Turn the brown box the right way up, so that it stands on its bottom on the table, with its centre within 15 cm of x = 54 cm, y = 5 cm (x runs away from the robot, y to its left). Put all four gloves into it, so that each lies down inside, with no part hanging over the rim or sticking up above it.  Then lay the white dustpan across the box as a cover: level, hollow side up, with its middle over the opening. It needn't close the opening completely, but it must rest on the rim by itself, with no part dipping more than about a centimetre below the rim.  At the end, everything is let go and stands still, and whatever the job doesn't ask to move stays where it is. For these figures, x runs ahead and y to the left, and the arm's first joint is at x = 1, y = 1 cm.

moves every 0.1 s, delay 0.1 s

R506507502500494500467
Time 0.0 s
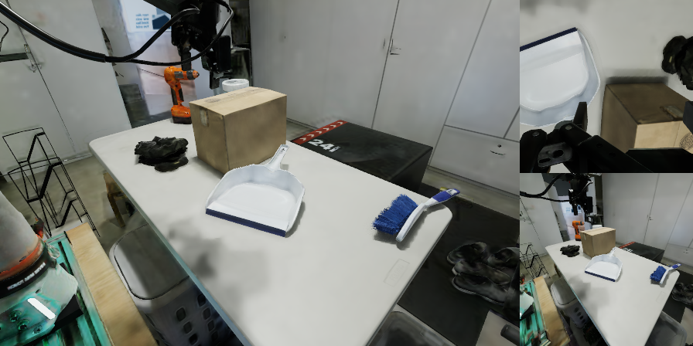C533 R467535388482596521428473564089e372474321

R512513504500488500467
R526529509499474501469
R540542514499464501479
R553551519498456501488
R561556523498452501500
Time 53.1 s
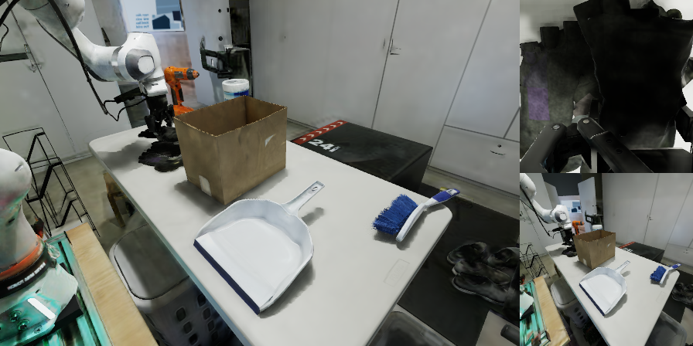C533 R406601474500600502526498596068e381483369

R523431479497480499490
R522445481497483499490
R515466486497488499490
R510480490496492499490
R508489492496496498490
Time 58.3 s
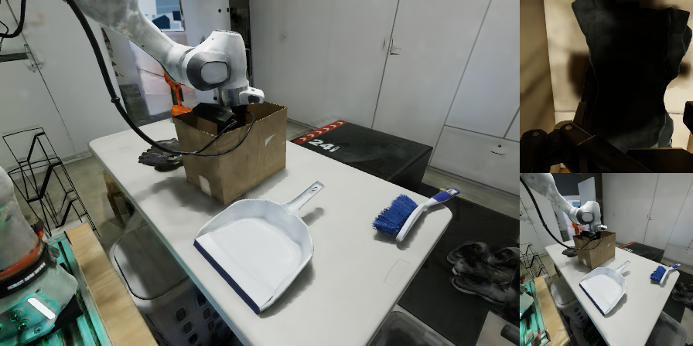C533 R479602427500600500428500569089e396482360

hold
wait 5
R499488500
R499478500
R499454499
R498433498
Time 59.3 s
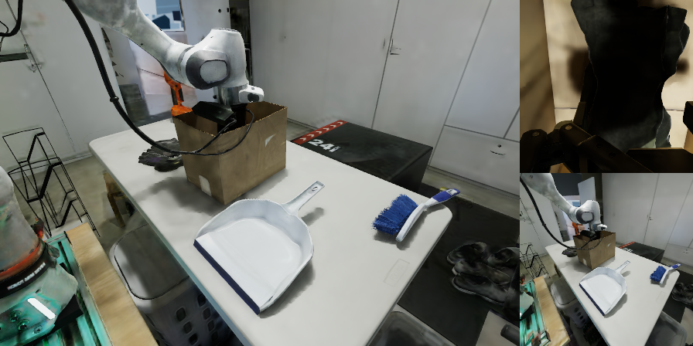C533 R479600427500600501428499569089e396481359

R499416497
R501407495
R499409495497502499500
R497414495496503499500
R484431499496508499500
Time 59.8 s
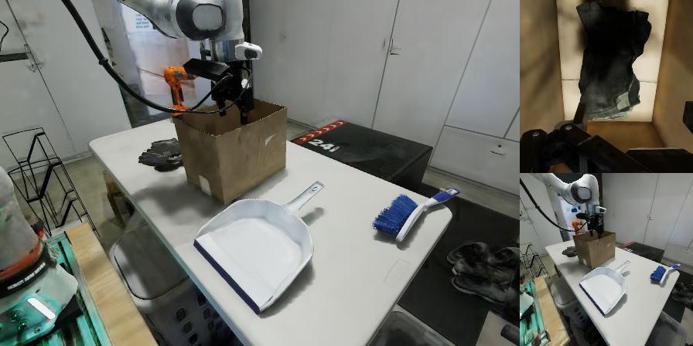C533 R478570428499600505427496568089e390477348

R472446504495513499500
R453468510495519500500
R438483513495524500500
R428495515496527500500
R422502512496529499500
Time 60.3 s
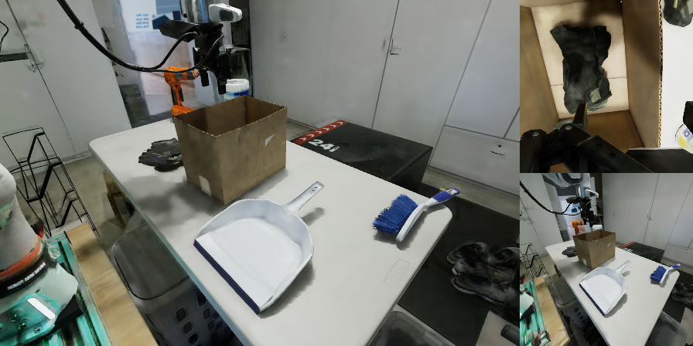C533 R463552433498600506440494580089e384474341

R424513509497529499500
R429522507498529498500
R439538506499527498500
R447552506499525497500
R453564506499524498500
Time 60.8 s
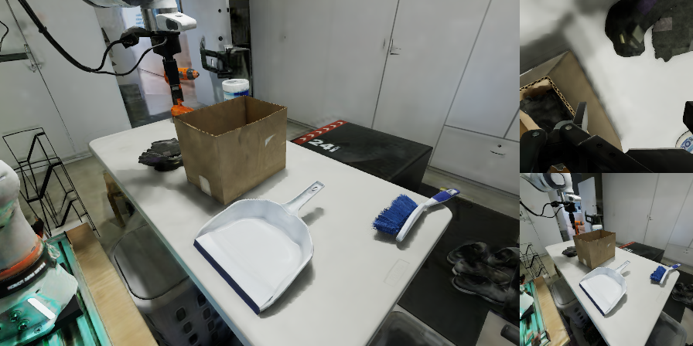C533 R433558440497600506469494595089e377473334

R455570506499523498500
R455572507500523499500
R455572510500523499500
R455572512500523499500
R455573514500522500500
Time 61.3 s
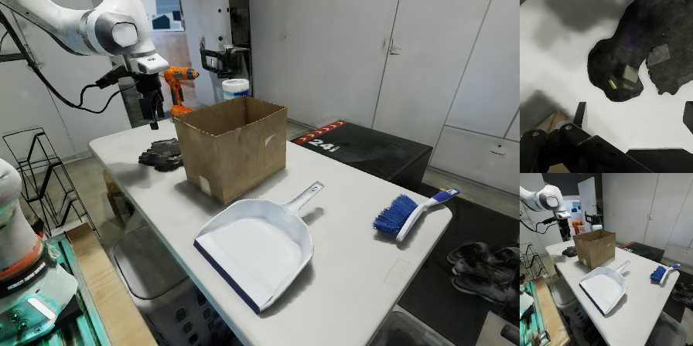C533 R414583443500600507494493600089e375473336

R463561513500518500500
R472549512500515501500
R486530509499510500500
R496515507499507500500
R501506506499505500500
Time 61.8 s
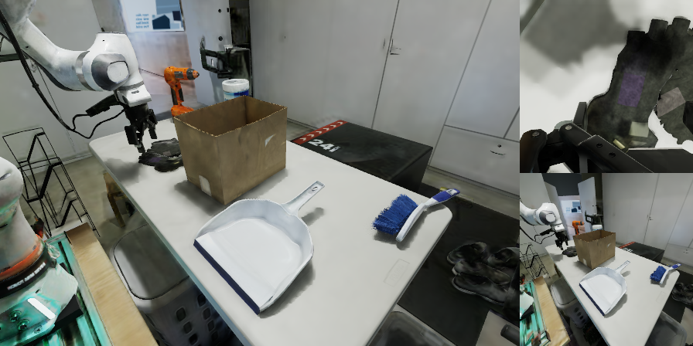C533 R401601446501600507512493599089e376474344

R502502505500503500500
R502502505
R502502505
R502502504
R502502504
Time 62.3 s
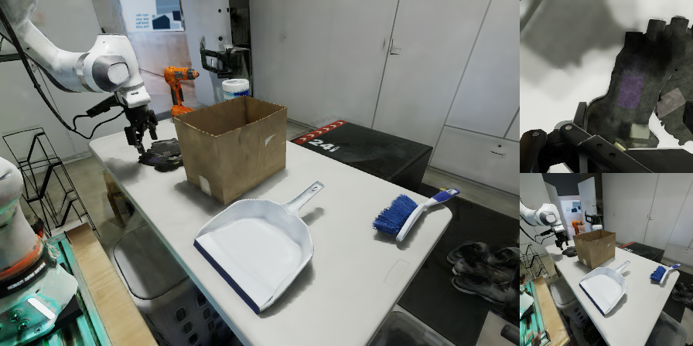C533 R401602446501600508514492599089e376474345

R502502504
R501502504
R500501503
R500501501
hold
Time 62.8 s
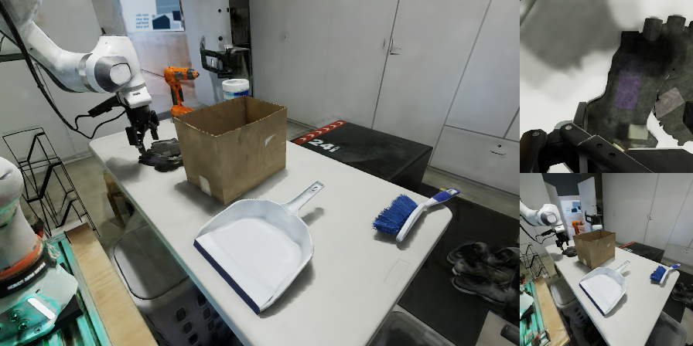C533 R401603447501600507515493599089e377474346

hold
hold
hold
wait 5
R500503499500509500500
R500508499500517500500
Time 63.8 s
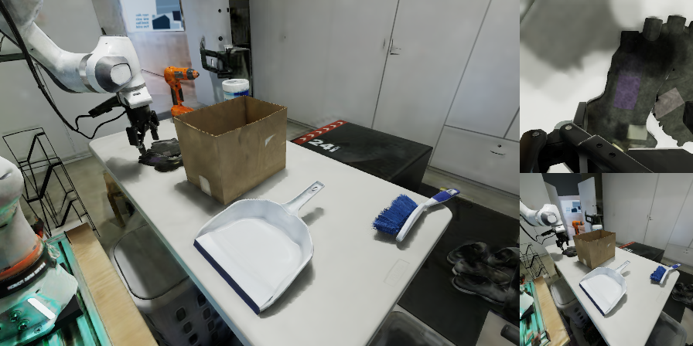C533 R401603447501600507516493599089e377474347

R500519499500522500500
R499530499500523500500
R498538499500516500500
R498541499499510500500
R498534499499504500500
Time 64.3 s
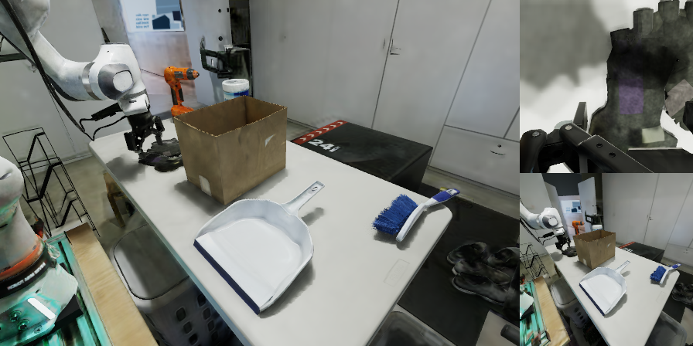C533 R402609447503600507538493592089e378475350

R498526500
R498519501
R499514501
R499507501501501500493
R499502500501501500493
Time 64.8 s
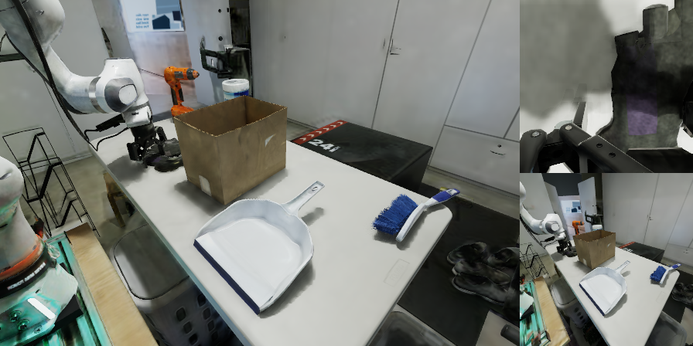C533 R402617447504600506540493591088e380477357

R499499500501500500484
R499497499500500501490
R499496499500500501479
R499495499500500501488
R499494498500500501476
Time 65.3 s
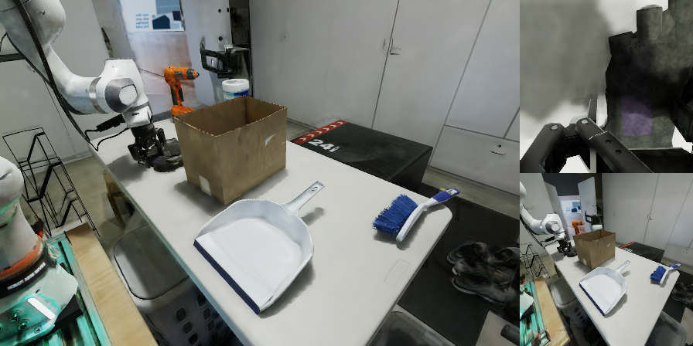C533 R402617448504600506540493591069e380477357

R498494497500500501479
R498495497500500501460
R498495496500500501460
R498496496499500501460
R498496496
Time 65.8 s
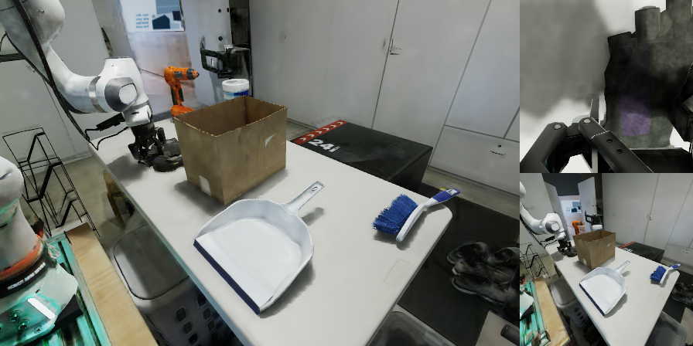C533 R402616448504600507540492591067e380477356

R498497496
R498497496
R498497496
R498498497
R499499498
R499491498
R500482499
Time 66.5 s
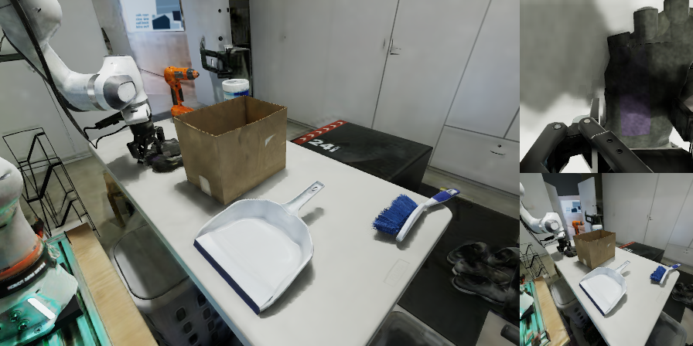C533 R401615447503600506541493591067e379476355

R501460499
R501440500501498500490
R504422501501495500490
R507411501501493500490
R509406499501491500490
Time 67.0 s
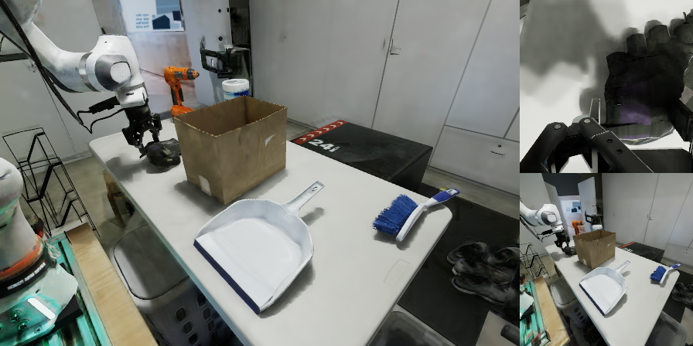C533 R402599446503600505539495592067e376474345

R511406499501490500490
R512408499501489500490
R513410500501489500490
R512427502500491500490
R511443504500493501490
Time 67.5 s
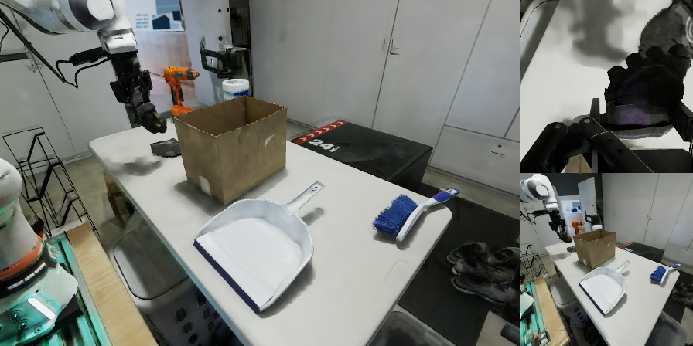C533 R405564444503600506527494596067e371473329

R509469507500496501490
R508488508
R507499509
R506503508
R506503509
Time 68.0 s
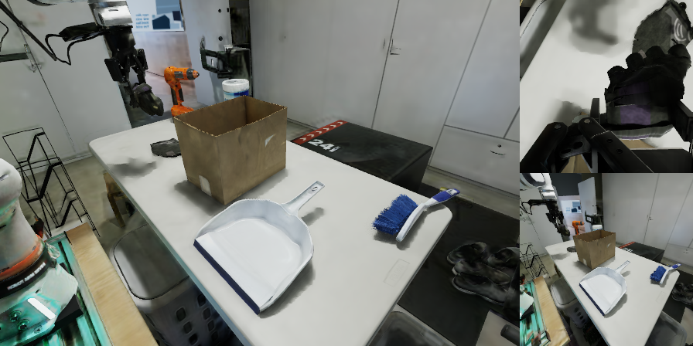C533 R406552443503600506522493597067e370473325

R506503509
R506502509
R504502508
R502501506
R500500504
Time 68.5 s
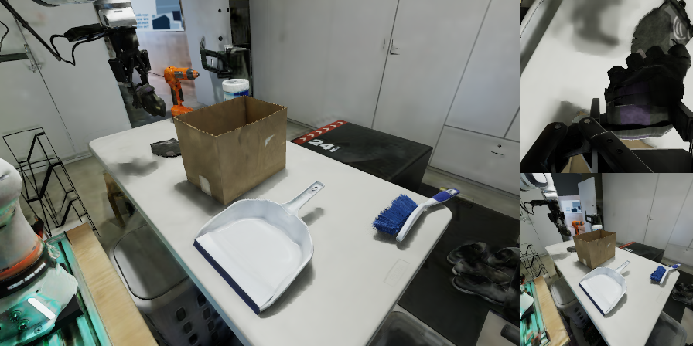C533 R407553445502600505522494597067e371473327

R499499502
R498498500
R498499499
R498499499
R499500498
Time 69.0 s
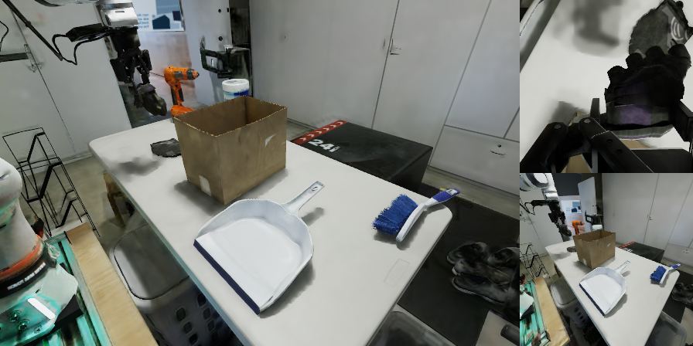C533 R407553446502600505522494597067e371473329

R499500498
R500500498
R500500498
R500500498
R499500498
R499500498
R499501498
R500501498
R500502499
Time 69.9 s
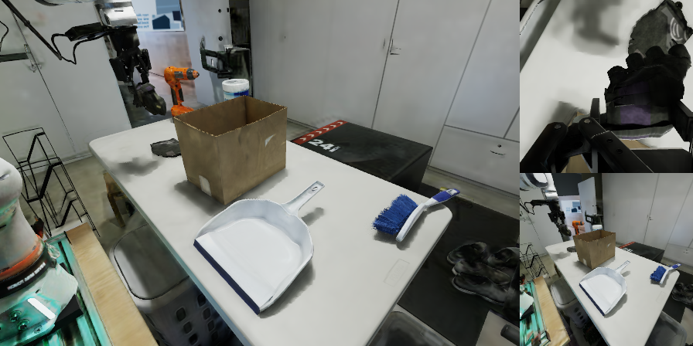C533 R407553446502600506522494597067e371473328

hold
hold
hold
hold
hold
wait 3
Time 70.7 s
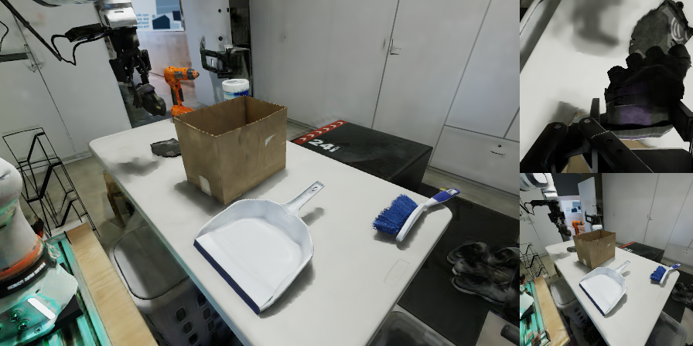C533 R407553446502600506522494597067e371473328

R509493497499493500490
R519487495499486500490
R540472489498470499490
R558459484497458499490
R571451479495451499490
R578448477494448498490
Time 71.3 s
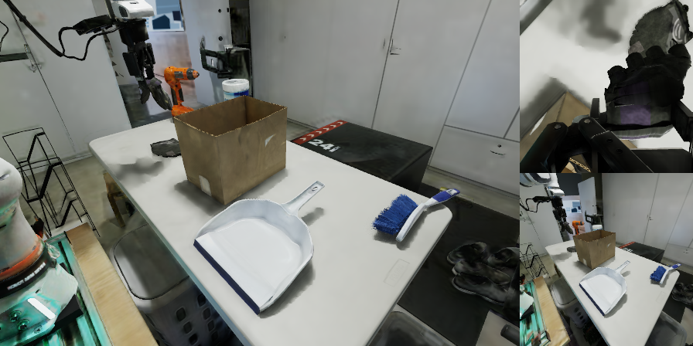C533 R417547443500600508494492600067e373473327

R583459478493453497490
R586470480493459497490
R591486480493468497490
R594496480492475497490
R596502479492479497490
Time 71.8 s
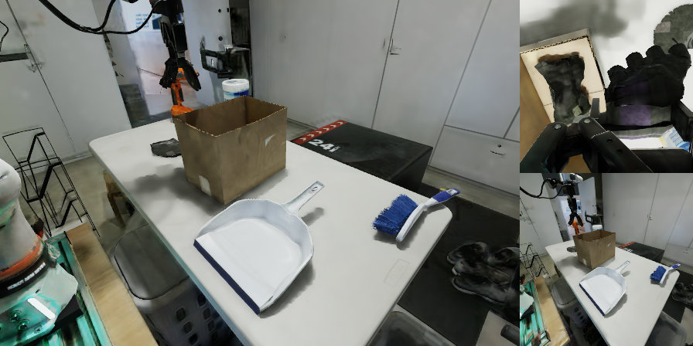C533 R446534433498600508446493584067e378473331

R596504478492481498490
R585513481493484498490
R573521485493486499490
R547542495495490500490
R528559503496493500490
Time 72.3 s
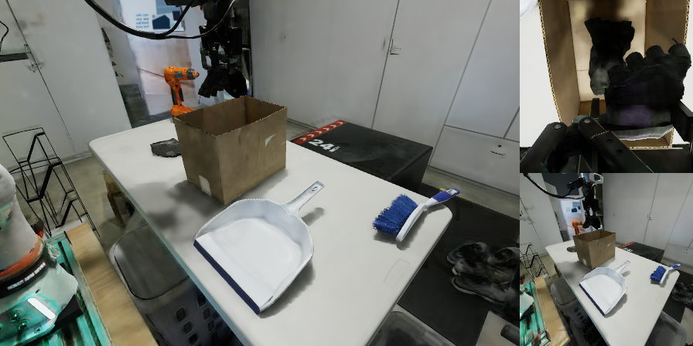C533 R477538424500600503431498573067e386475342

R513574507497495500490
R504583506498497500490
R499586503
R497586502
R497579501
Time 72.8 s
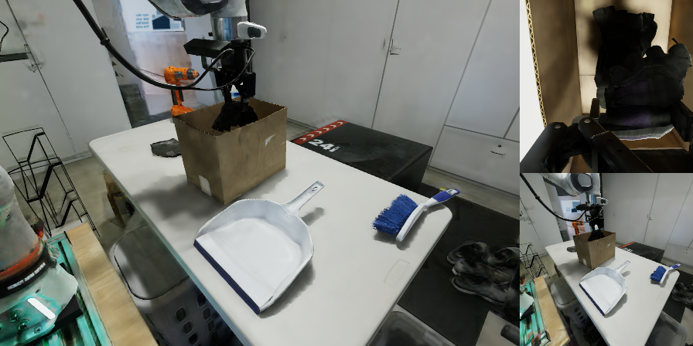C533 R481565425500600500429500571067e391477349

R497572501
R499558501
R501548502
R502530502500497500523
R503516502500497500523
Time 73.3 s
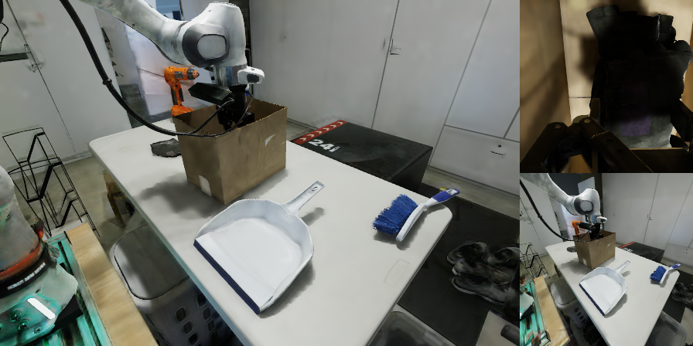C533 R480589425500600500429500571067e393479354

R503507502500497500523
R503502502500497500516
R503502502500497501508
R502502502
R503501502
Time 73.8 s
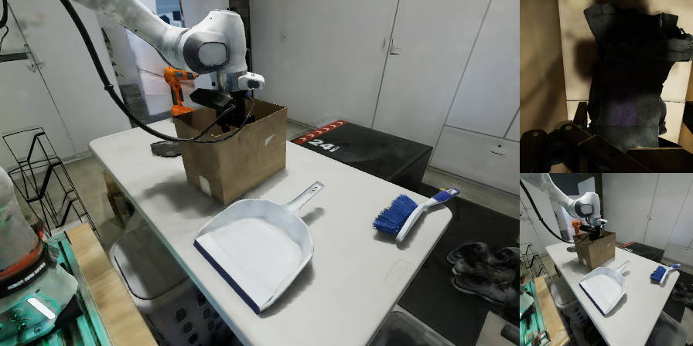C533 R480592425500600501428500570089e394479355

R503501502
R502501502
R502501502
hold
hold
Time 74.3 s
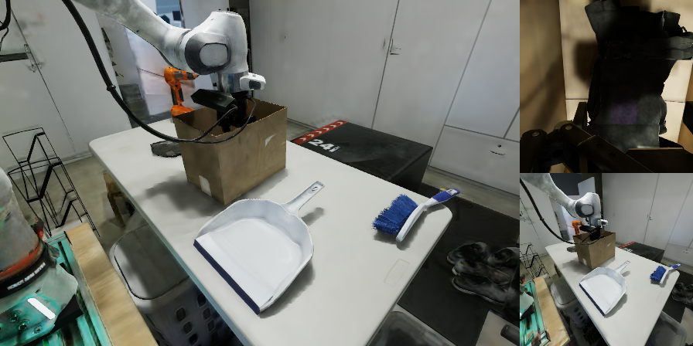C533 R480592425500600501427500569089e395480356

hold
R499498498
R498498498
R498499498
R498499498
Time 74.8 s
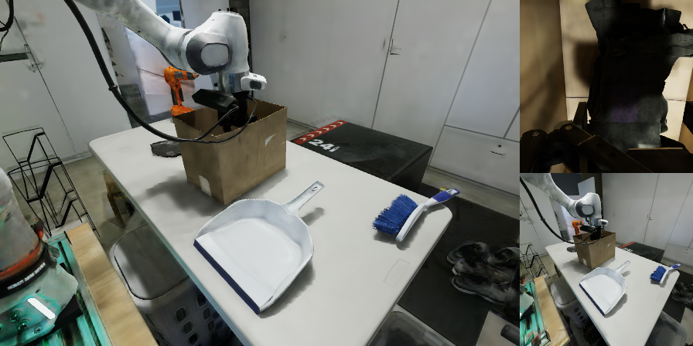C533 R481592425500600500427500569089e395480356

R498499499
R499499499
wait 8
R499488499
R499478499
R500454499
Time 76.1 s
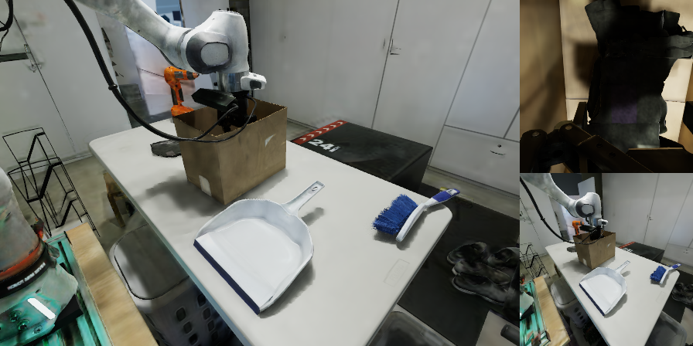C533 R481591425499600500427499569089e394479355

R500434499
R500420499
R499414498499501498500
R490425502498505497500
R482438508498509497500
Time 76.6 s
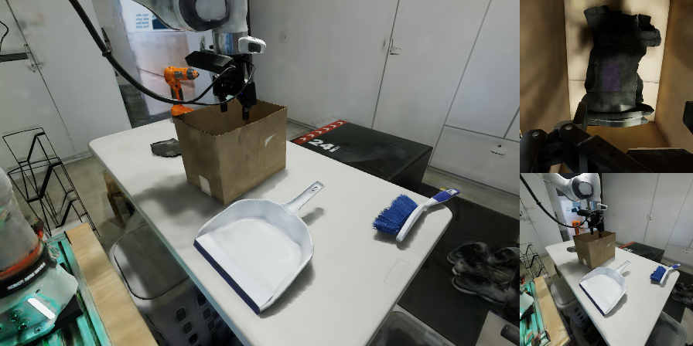C533 R479566426497600503427496568089e391477349

R464462520498515497500
R450480529498520498500
R438495536498524498500
R431503538498526498500
R429511535498527498500
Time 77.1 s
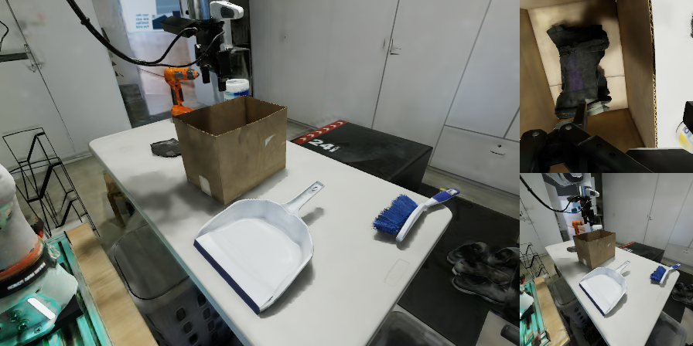C533 R463551436497600505442494582089e385475344

R430516533499527498500
R436528530500526497500
R442538529501524496500
R447552527501522496500
R450562525501521496500
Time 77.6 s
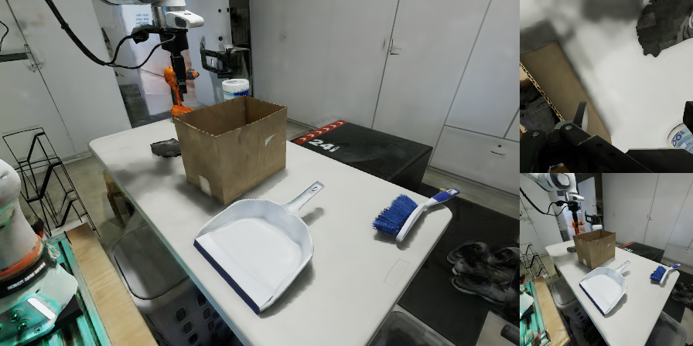C533 R435557450496600505470494595089e381474343

R451568525502520497500
R452570527502520497500
R452571529502519497500
R451571530502519497500
R451570531502519498500
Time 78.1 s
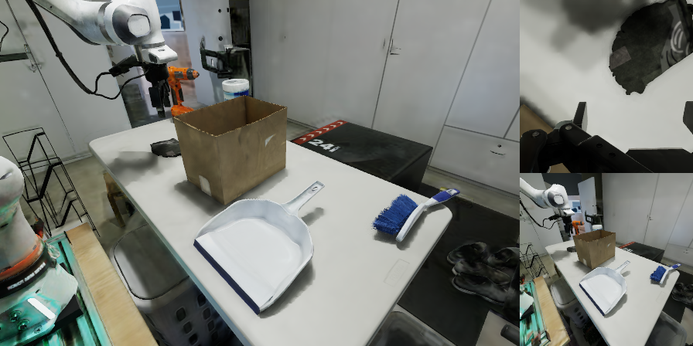C533 R415579459498600507493493600089e379475349

R452570531502519498500
R462558526501515497500
R472547521501512497500
R486530514501508497500
R496517509502505497500
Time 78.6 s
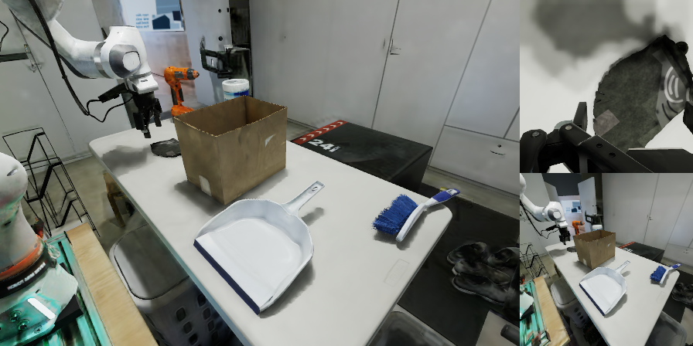C533 R398599468499600507512493599089e379478360

R501508507502503497500
R503504506502501497500
R502504505501501497500
R502505504501501497500
R501505504
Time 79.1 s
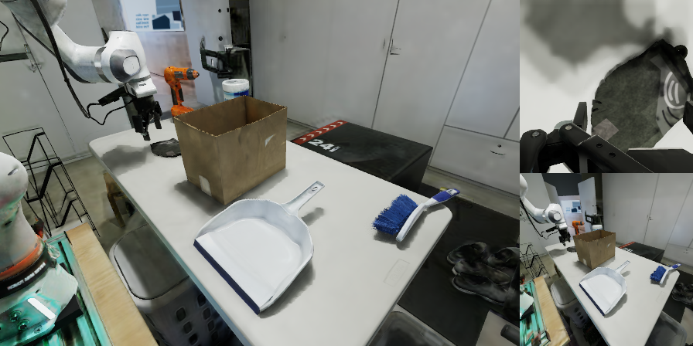C533 R397601469500600508515492599089e379479362

R500505503
R499505502
R499503501
hold
hold
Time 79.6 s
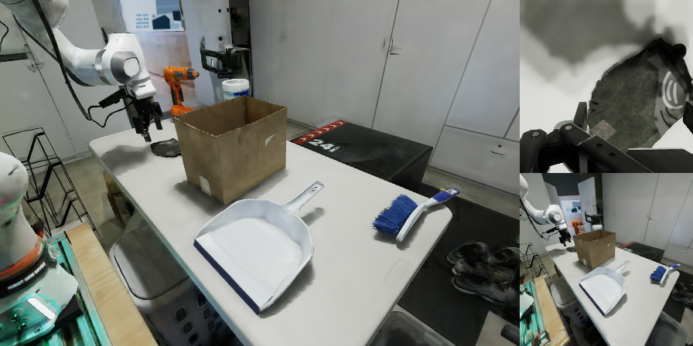C533 R397603470502600508515491598089e379479363

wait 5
R501500499500505500500
R502502498500511500500
R505505497500525500500
R507508495500536500500
R507512494500541500500
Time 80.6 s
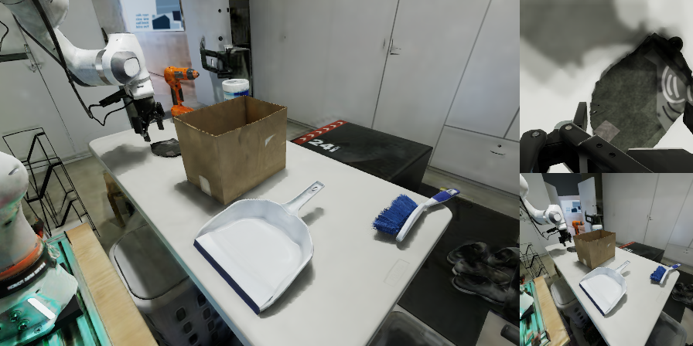C533 R398603470503600508530491595089e379480364

R506515494500542500500
R505519494500534500500
R504522495500527500500
R502524496500516500500
R501525497500509500500
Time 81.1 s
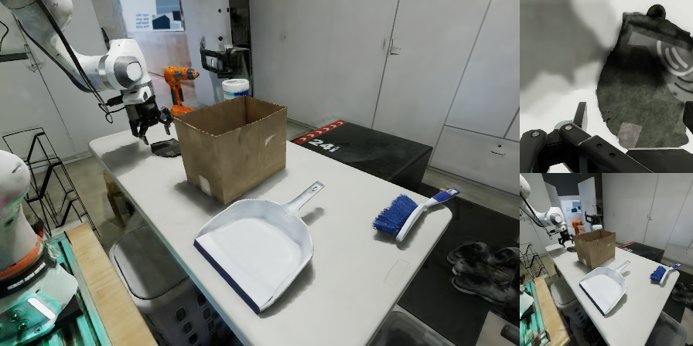C533 R400607469506600506568491573089e379481366

R500524497500504500500
R500523497
R500520497
R500517496
R500514496
